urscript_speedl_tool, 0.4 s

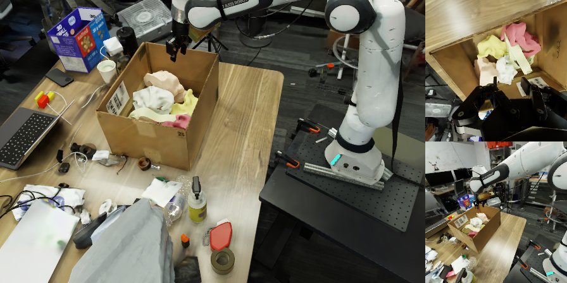R -129 760 1017, -20 98 5, -56 -7 -83, 55. Camera 1141, 0 78 62, 100 0 0

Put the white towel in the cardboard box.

halt
